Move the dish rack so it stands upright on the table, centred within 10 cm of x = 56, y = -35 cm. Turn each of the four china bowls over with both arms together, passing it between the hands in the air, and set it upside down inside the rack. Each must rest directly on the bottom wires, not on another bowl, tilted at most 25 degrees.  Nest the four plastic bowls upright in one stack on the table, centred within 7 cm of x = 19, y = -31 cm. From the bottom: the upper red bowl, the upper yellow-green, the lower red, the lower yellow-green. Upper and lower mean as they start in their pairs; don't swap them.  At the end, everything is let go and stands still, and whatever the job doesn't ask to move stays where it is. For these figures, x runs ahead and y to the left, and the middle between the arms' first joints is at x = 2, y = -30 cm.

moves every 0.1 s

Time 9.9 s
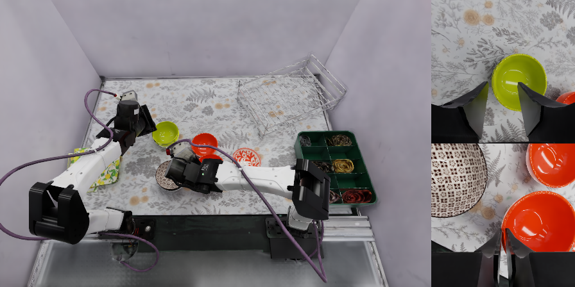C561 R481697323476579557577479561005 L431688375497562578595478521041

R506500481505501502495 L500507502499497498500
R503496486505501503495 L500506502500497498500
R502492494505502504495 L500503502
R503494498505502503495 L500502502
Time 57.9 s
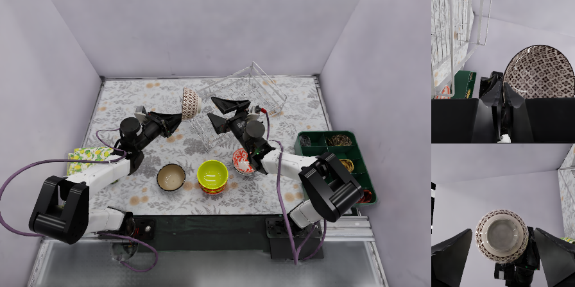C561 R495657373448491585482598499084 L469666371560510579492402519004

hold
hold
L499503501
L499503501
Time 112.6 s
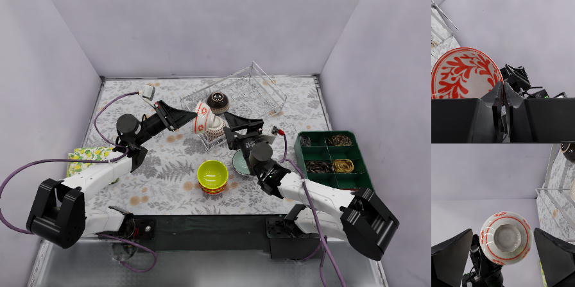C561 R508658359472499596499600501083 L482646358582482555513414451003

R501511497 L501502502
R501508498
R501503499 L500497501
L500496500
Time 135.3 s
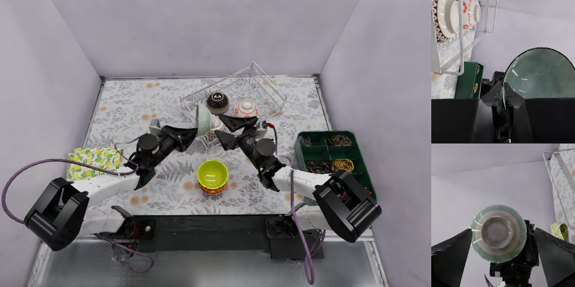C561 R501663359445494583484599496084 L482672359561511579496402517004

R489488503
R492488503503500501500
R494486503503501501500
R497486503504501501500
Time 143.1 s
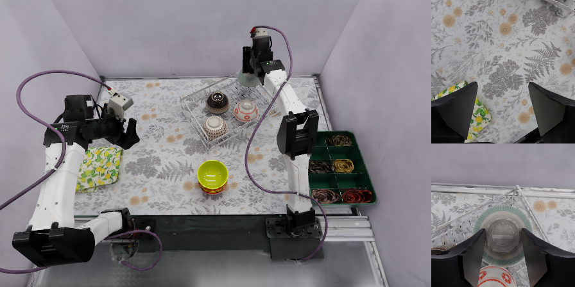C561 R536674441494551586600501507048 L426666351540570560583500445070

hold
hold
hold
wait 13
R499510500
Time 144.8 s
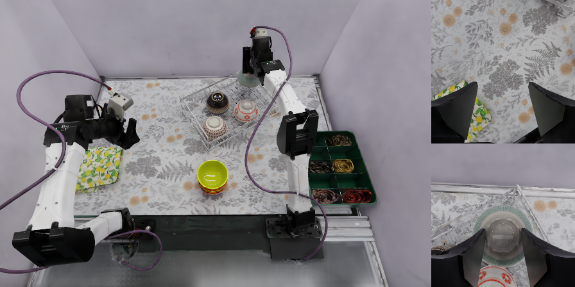C561 R536675441494551586600501507048 L426666351540570560583500445070

R499522499
R499533499501499500490
R499529499
R498512502506499501490
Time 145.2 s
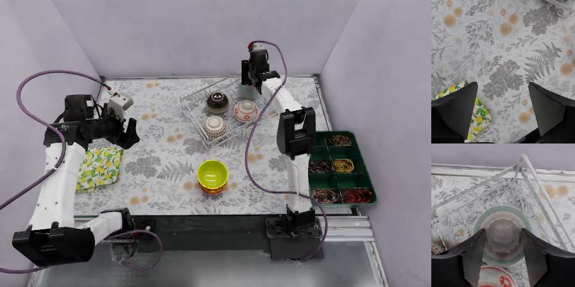C561 R537692439495557582600499507048 L426666351540570560583500445070

R497490506509499502490
R496484508510499502490
R497488504507499502490
R498491502506500501490
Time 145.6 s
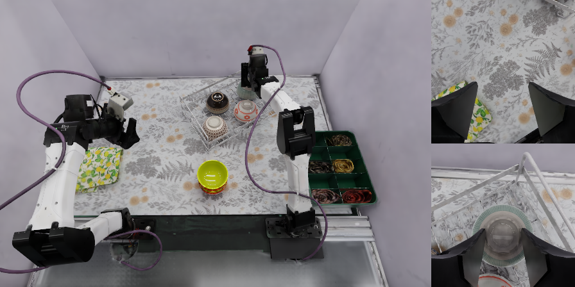C561 R537694441494553585600500507048 L426666352540569560583500445070

R498492501504500501490
R499494499
R499497497
R499500497
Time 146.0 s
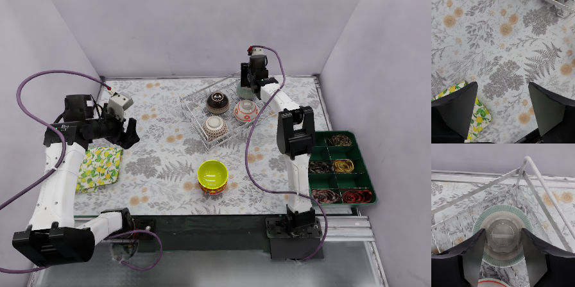C561 R536694442493550586600501507048 L426666352540569560583500445070

R499503496
R500504495
R500504494
R501504493
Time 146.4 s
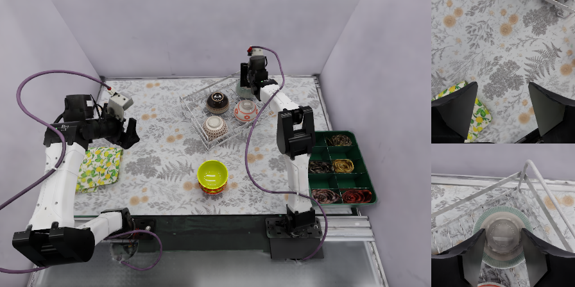C561 R536694442493548588600501508048 L426666352540569560583500445070

R501505493
R501505493497501500490
R501505493497501500490
R501505493497501499490
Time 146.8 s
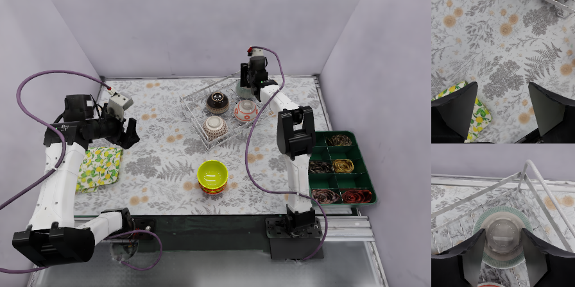C561 R536694442493547588600501508048 L426666352540569560583500445070

R501505493496500499490
R501505494496500499490
R501504495496500499490
R501504495497500500490
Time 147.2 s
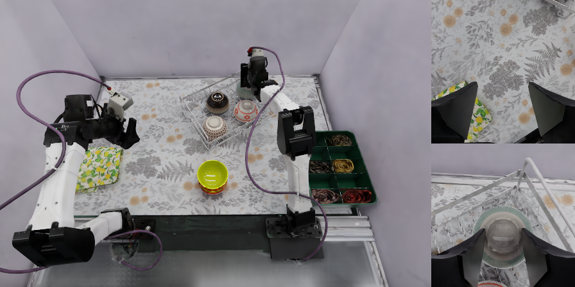C561 R536694442493548588600501508048 L426666352540569560583500445070

R500504496
R500504497
R500504497
R500504498
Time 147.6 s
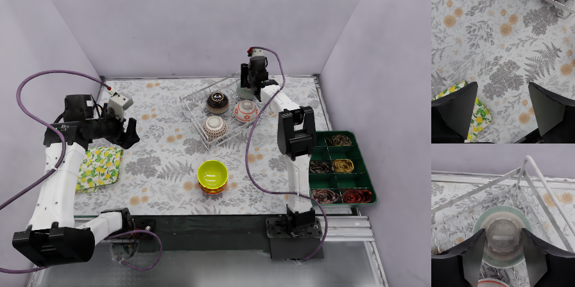C561 R536694441493549587600500508048 L426666352540569560583500445070

R500504498
R500503499
R500503499
R500503500
R500503500
R500503500
R500503500
R500503500
R500503500
R500503500
R500503500
R500503500499501500516
R500503500499501500516
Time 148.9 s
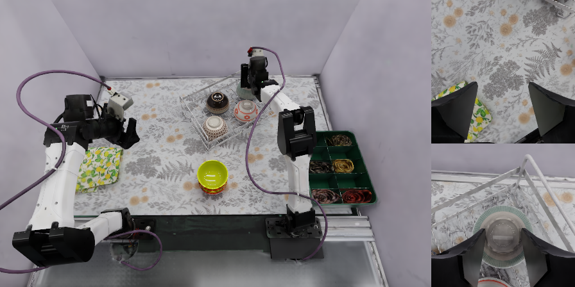C561 R536695440493550586600501507054 L426666352540569560583500445070

R500503500499501500515
R499496504
R499492508505499500500
R498492507505499500500
R498492507505499500500
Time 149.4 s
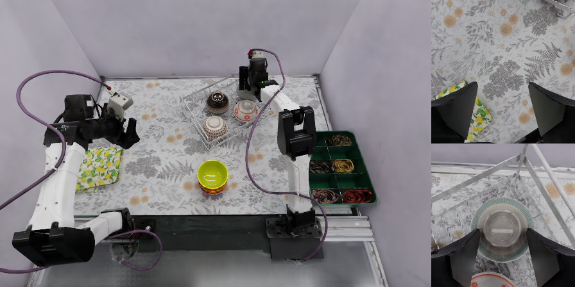C561 R537697439494553584600501507063 L426666352540569560583500445070

R498482505505499500500
R499473502504499500500
R500460489503499499500
R502446477502498499500
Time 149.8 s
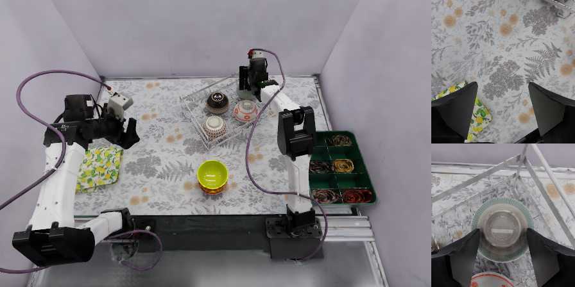C561 R537697438494554584600501507063 L426666352540569560583500445070

R503440465502496499500
R505437456503495500500
R504445455503495500500
R503460454501494499507
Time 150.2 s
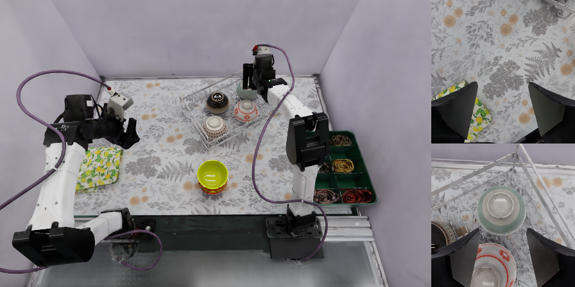C561 R539683427492553584600502508063 L426666352540569560583500445070

R504472454499493498507
R504479453498493497505
R503478455499493498500
R503475460501494498500
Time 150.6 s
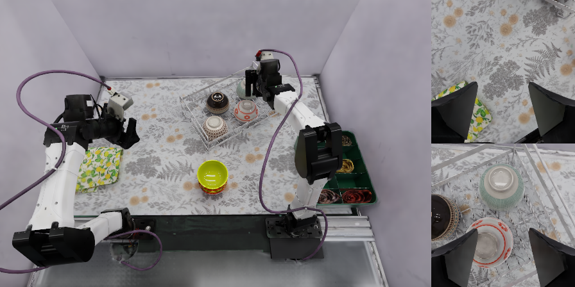C561 R540680414489556582599501512069 L426666352540569560583500445070

R502476466501494499500
R502479471501495498500
R501483476501495498500
R501487479500496498500
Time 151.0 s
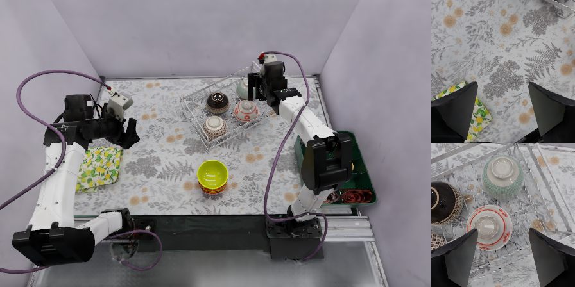C561 R541676406487556582599501515069 L426666352540569560583500445070

R501487481500496498500
R501487483501496499500
R501486484501496499500
R500486484501496499500
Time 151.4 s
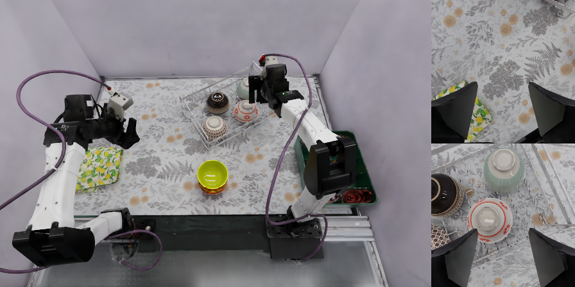C561 R541676403486557581599501516069 L426666352540569560583500445070

R501485485502496498500
R501487487502497498500
R501489489502497498500
R500489493502497499500
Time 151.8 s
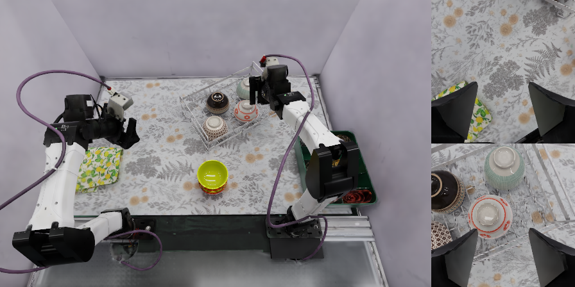C561 R542675401486557581599501517069 L426666352540569560583500445070

R500489494502497499500
R499489495502497499500
R500489495502498499500
R500490495
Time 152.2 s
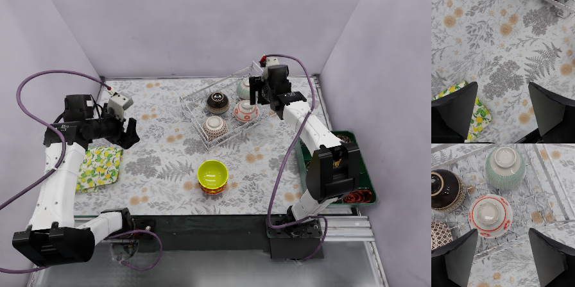C561 R542674400485557581598501518069 L426666352540569560583500445070

R500493496
R500497498
R500502499
R500504500
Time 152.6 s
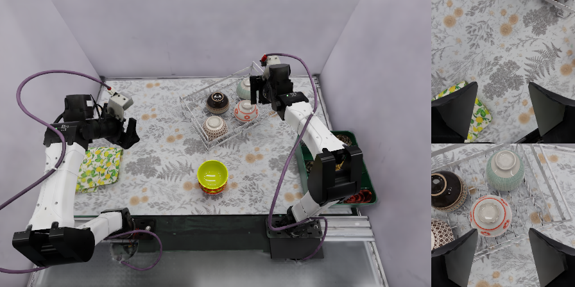C561 R542671399484556582598500519069 L426666352540569560583500445070

R499504501
R499503501
R500503501
R500503501
R500503501
R500503501
R500503501
R500502501
R500502501
R500502501
R500502501
R500502501
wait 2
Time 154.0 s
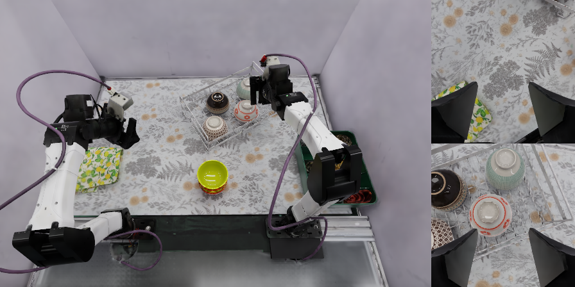C561 R542672399485556581598500519069 L426666352540569560583500445070

hold
hold
hold
hold
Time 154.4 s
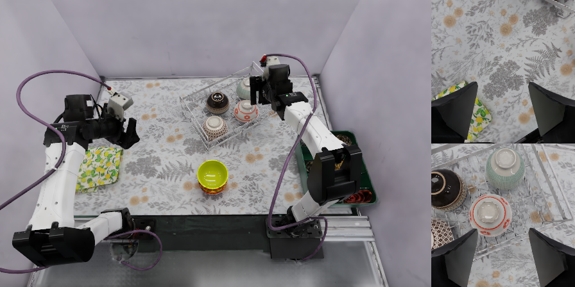C561 R542672399485556581598500519069 L426666352540569560583500445070

hold
hold
hold
hold
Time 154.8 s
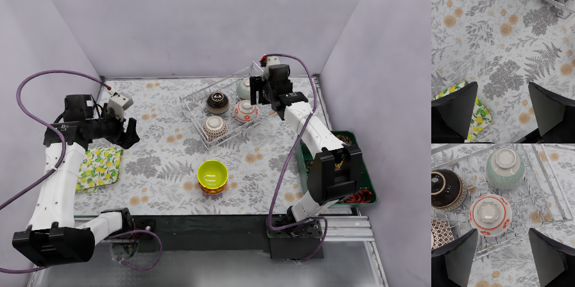C561 R542672399485556581598500519069 L426666352540569560583500445070

hold
hold
hold
hold
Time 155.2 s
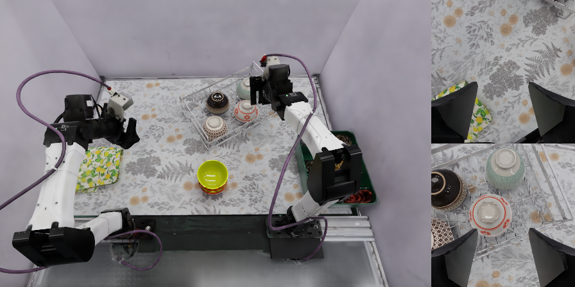C561 R542672399485556581598500519069 L426666352540569560583500445070

done
